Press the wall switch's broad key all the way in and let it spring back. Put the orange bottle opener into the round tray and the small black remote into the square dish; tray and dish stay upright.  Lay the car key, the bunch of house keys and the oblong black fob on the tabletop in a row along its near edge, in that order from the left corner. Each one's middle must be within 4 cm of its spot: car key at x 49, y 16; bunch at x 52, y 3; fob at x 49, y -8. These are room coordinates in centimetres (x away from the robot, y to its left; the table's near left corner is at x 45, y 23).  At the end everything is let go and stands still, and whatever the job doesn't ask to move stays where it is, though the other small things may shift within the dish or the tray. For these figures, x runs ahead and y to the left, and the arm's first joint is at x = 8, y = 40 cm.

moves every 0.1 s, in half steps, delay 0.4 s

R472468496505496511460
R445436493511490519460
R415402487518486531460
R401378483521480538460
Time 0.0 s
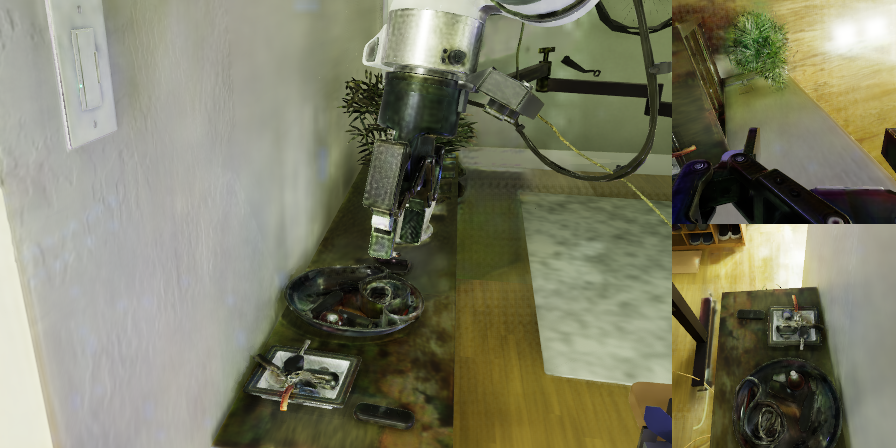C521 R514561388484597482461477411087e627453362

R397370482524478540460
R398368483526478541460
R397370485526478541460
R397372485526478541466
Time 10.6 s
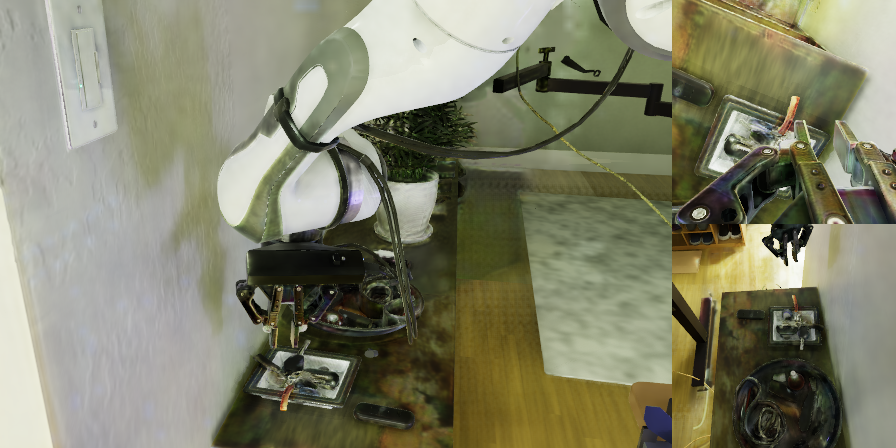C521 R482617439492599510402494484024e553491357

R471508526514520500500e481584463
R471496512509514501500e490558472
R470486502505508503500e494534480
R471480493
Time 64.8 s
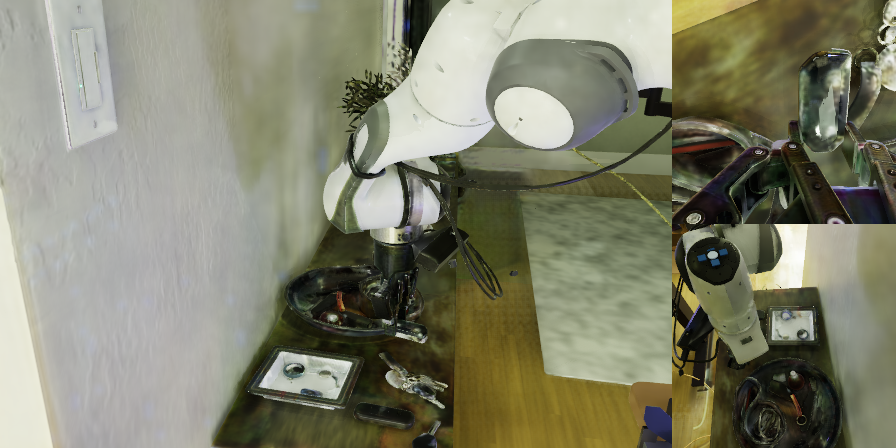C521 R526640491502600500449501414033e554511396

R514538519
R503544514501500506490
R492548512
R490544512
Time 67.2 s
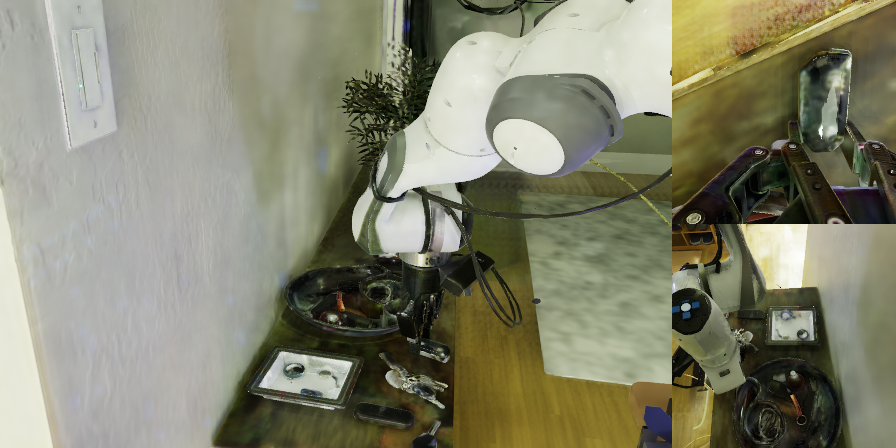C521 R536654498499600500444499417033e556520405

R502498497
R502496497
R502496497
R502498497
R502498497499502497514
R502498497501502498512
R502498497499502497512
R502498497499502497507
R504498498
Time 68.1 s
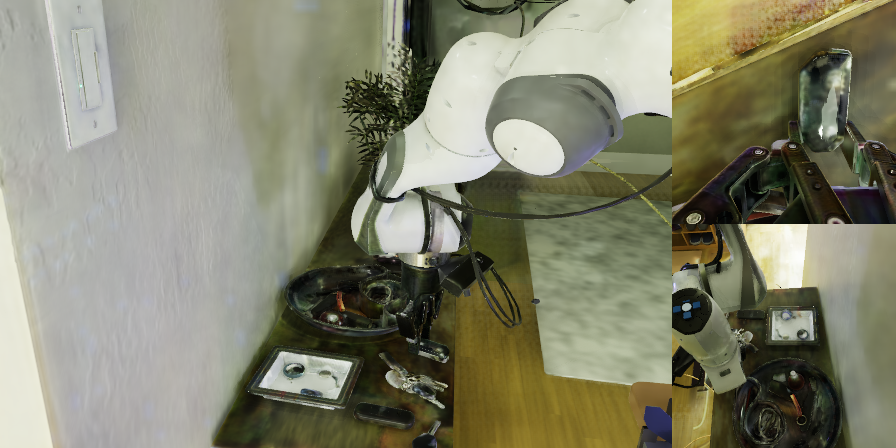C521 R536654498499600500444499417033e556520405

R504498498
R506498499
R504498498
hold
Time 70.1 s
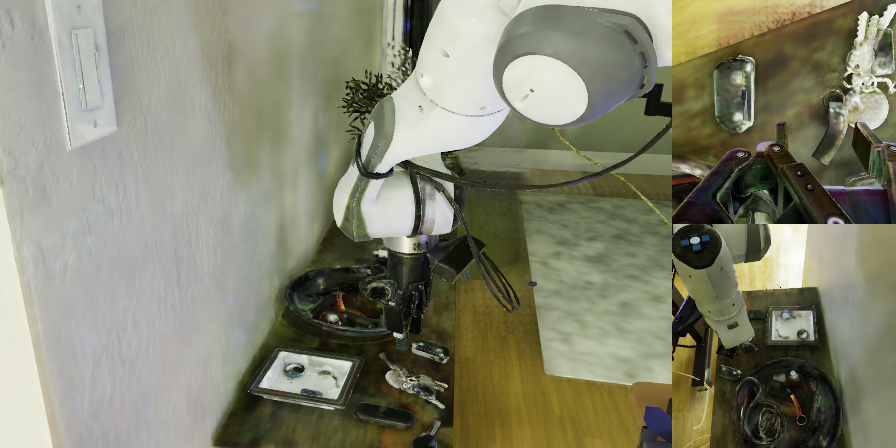C521 R529640479502600499451500413051e553504389

R470490430503484507500
R471490438503486507500
R478492454502488508500
R479492462502490508500
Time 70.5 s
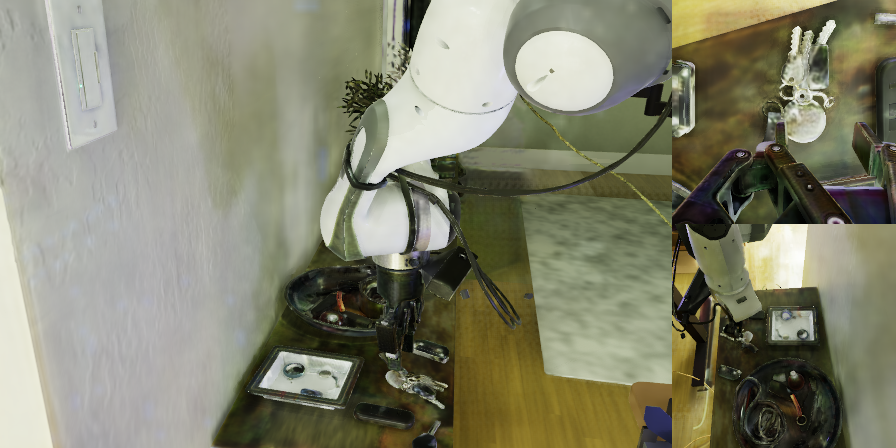C521 R524641466503600499457500410051e551500381

R481492471502492508500
R482492476502492508500
R483492479503492507500
R482492481503492507500
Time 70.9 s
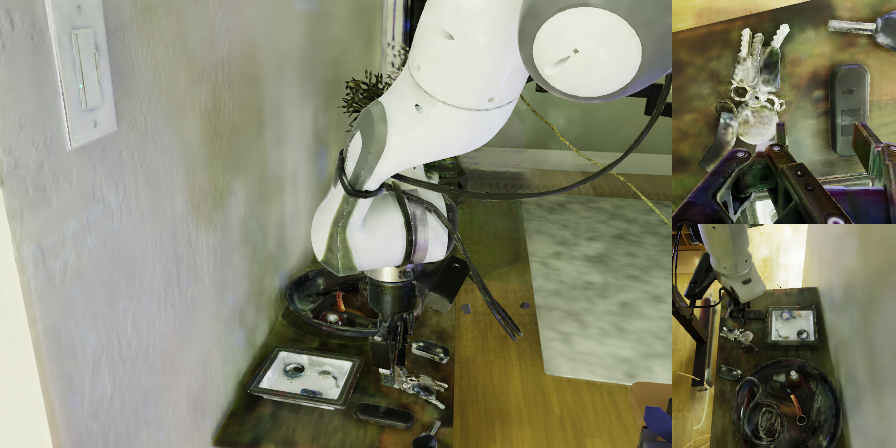C521 R521641456503600499461500408051e551497376

R480492482503492507500
R482494483503492507500
R482494483503494507500
R485494490503494507500
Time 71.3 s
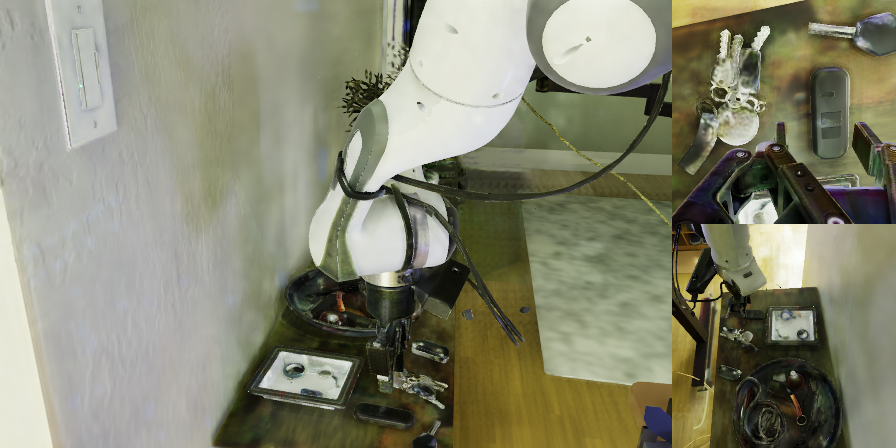C521 R520640452503600499463500407051e552496374

R486494496503496507500
R487492501502496508500
R489492502502496508500
R488494504502496508500
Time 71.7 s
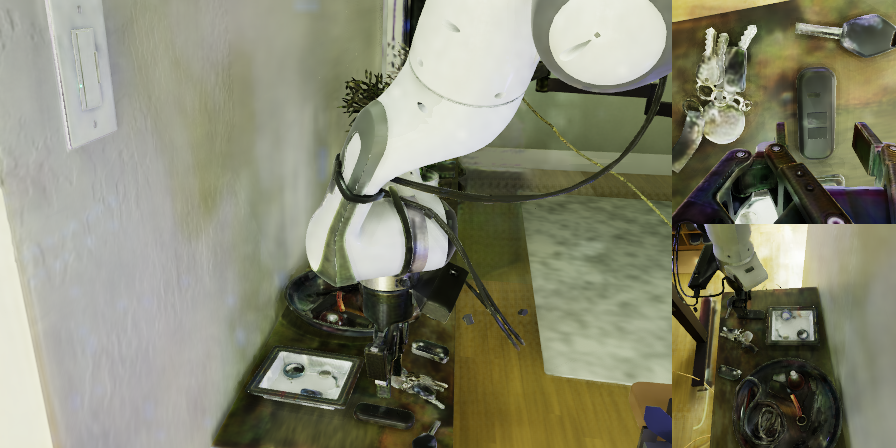C521 R519640449503600499465500406051e552495372

R488494504502496508500
R489496502500498507500
R492496502
R496498502
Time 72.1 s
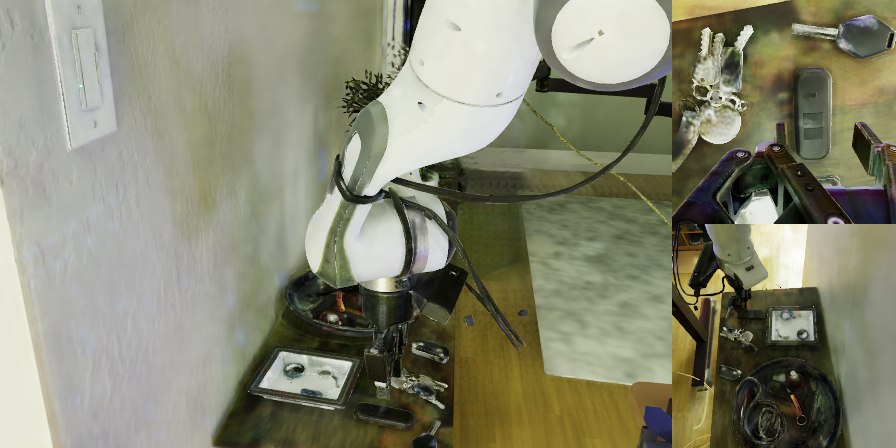C521 R519640448503600499465500406051e552495372

hold
hold
hold
hold
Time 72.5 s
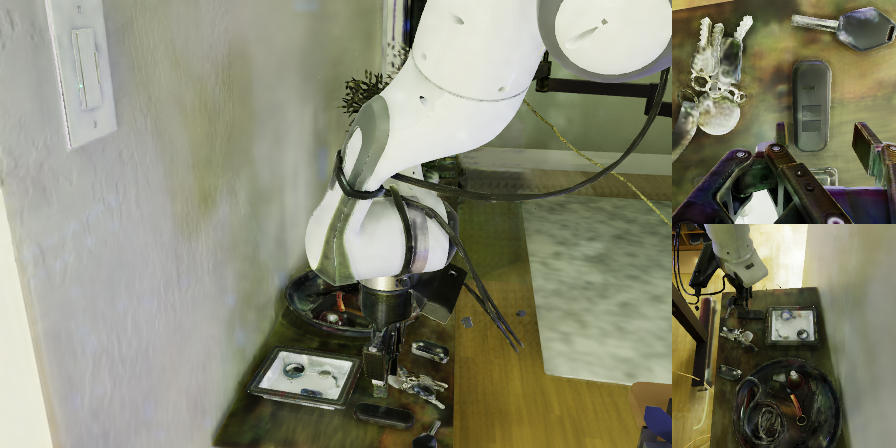C521 R517639449500600500466500406051e552494372

hold
hold
hold
hold
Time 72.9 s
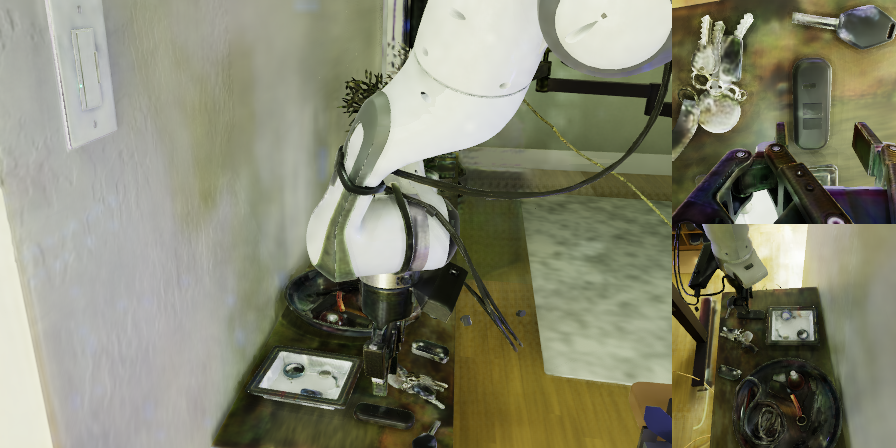C521 R517639449499600499466499406051e553494373

R503522499501498498500
R504540498
R503540499
R505548503501496498500
R504548508501494498500
R500544512503494499500
R496542514
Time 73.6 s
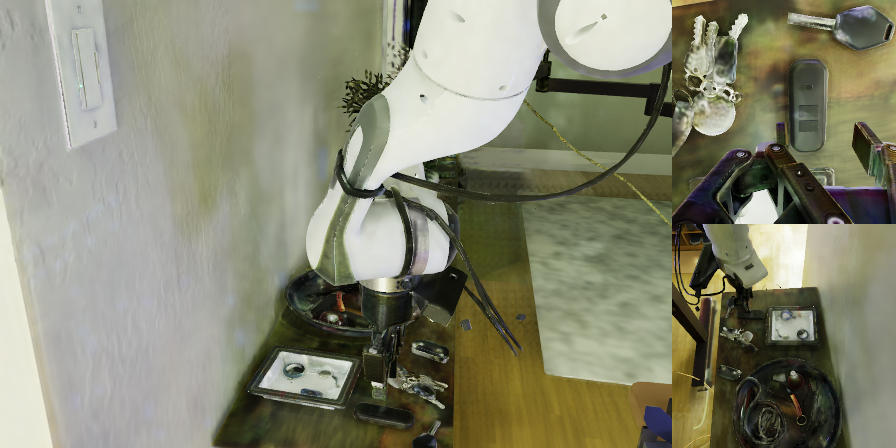C521 R517641447499600499467499406051e553494373

R493538514
R492536512
R492532512
R492532512
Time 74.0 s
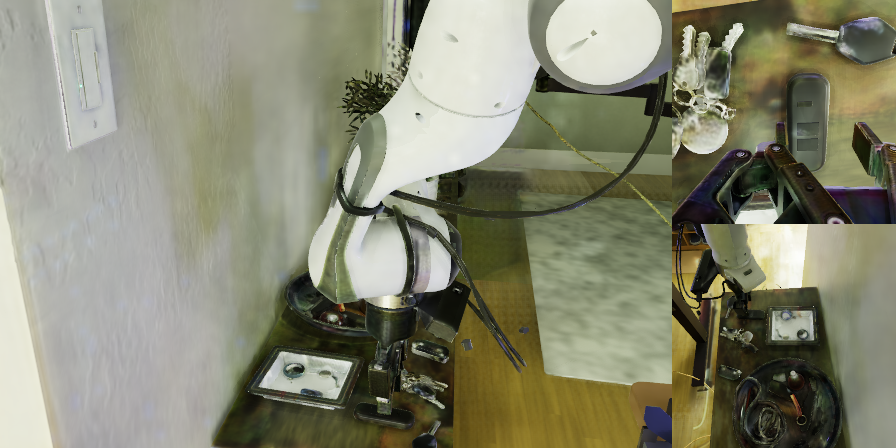C521 R519646447500600499468499405051e551497375

R491532513
R491530513
R493526514
R494520513
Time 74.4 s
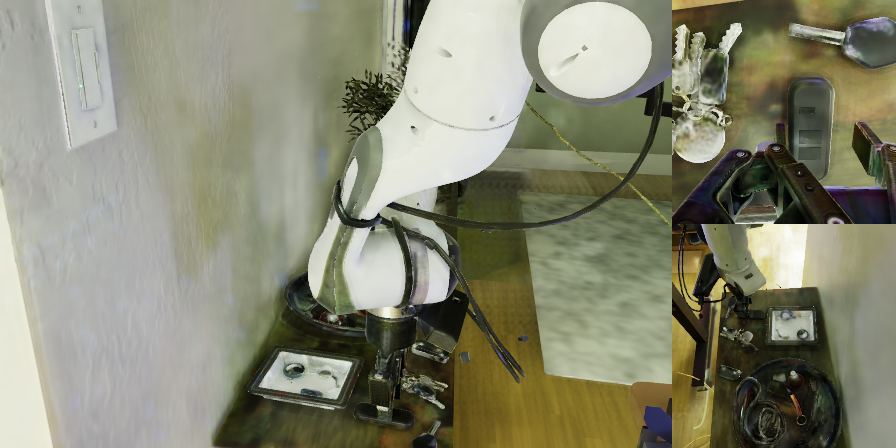C521 R519649446500600500469500405051e550499375

R494516513
R492514512
R493514510
R494514508
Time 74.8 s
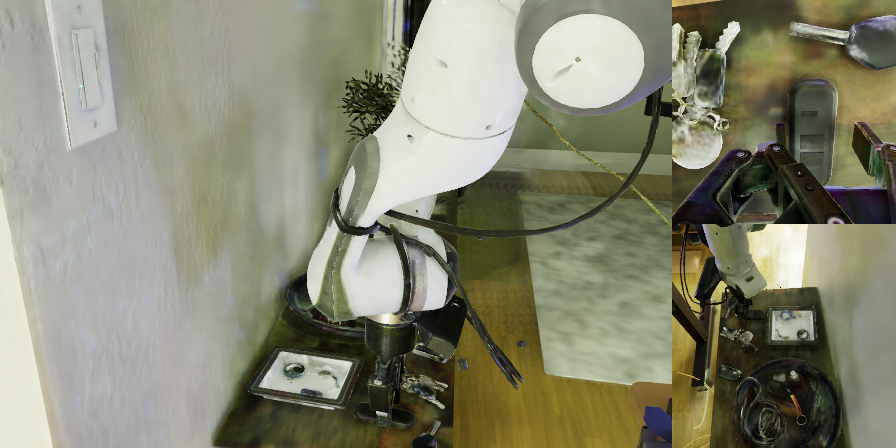C521 R519652447500600500469500405051e550501376

R498510506
R498506503
hold
hold
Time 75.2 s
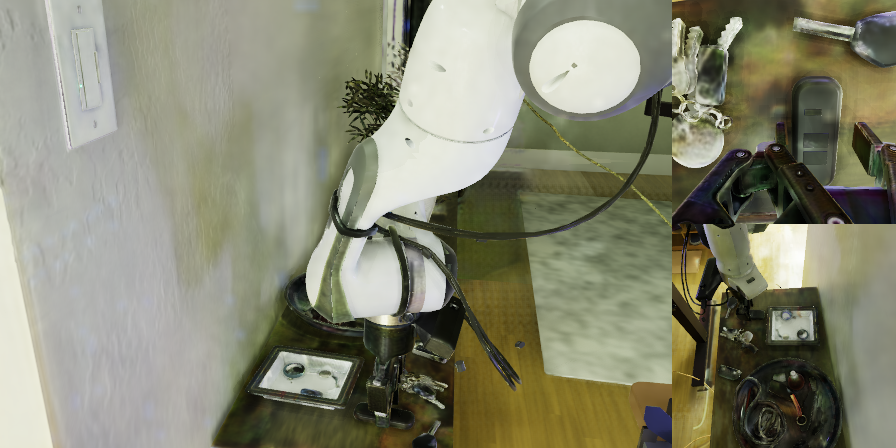C521 R518652447500600500469500405051e549502376

hold
R501496498
R501496498
R501496498
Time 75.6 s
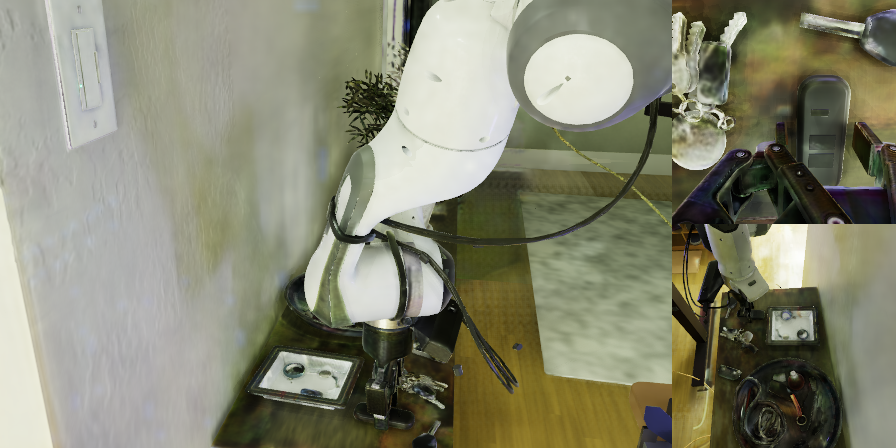C521 R518654448500600500470500405051e549504377

R501496498
R501496498
R502498497
R502498497
R502498497498500499460
R502498497498500499460
R502498497498500499460
R502498497498500499461
R502498497498500499464
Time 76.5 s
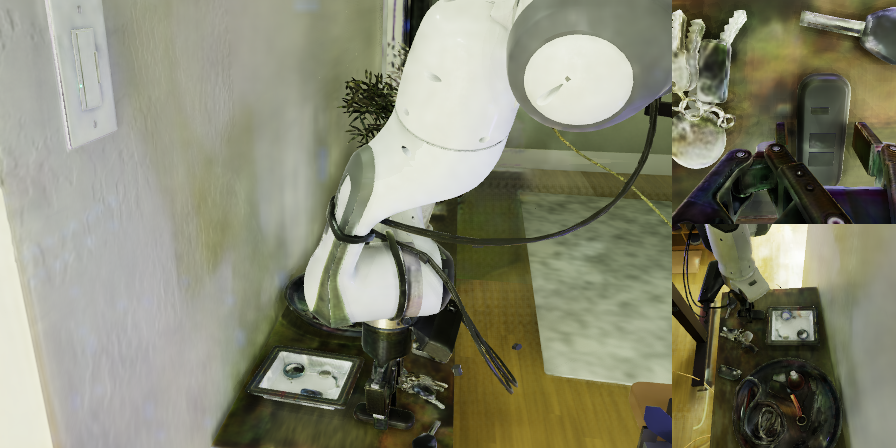C521 R518654448500600500470500405050e549504377

R502498497498500499464
R502498497498500499464
R502498497
hold
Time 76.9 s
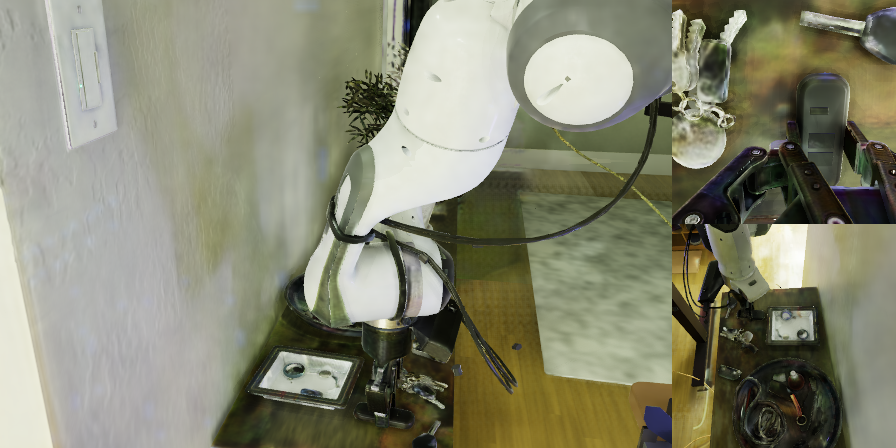C521 R518654448500600500470500405036e549504377

hold
hold
R503480502
R503464502
R501436503500496500490
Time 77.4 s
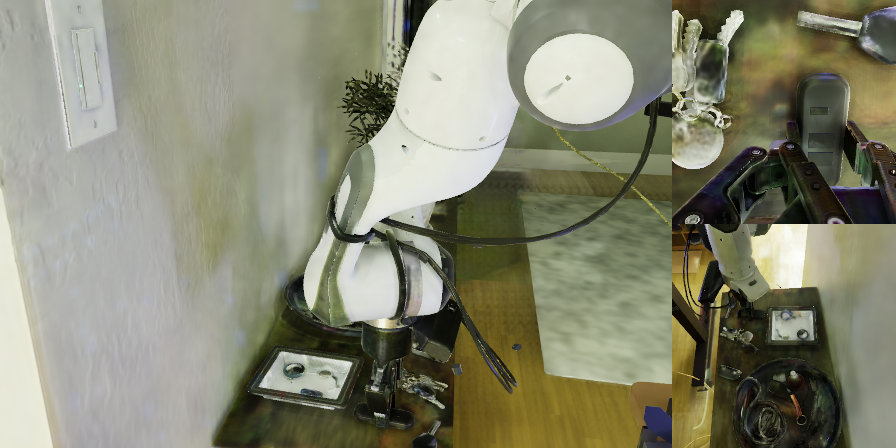C521 R518654448500600500470500405036e549504377

R498412499500494500490
R475414510500486500490
R452426521500480500490
R445446529503480499490
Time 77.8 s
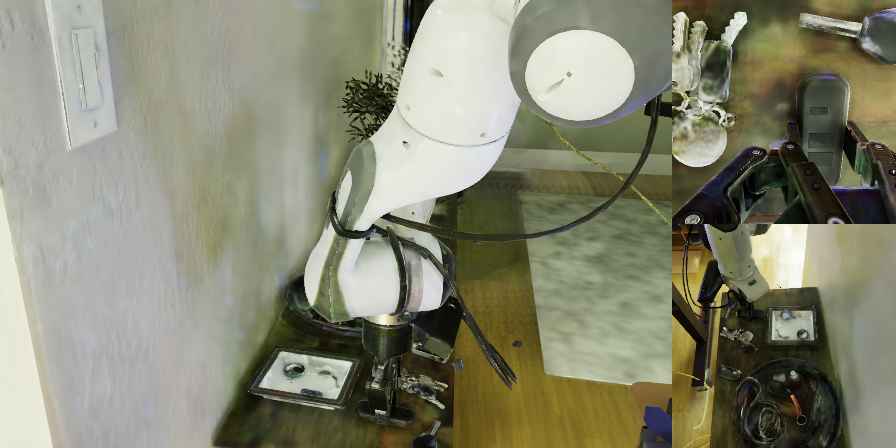C521 R518652449500600499470499405036e549502377

R432472541503478499490
R424492550504476498490
R417506558504474498490
R413516567504472498490
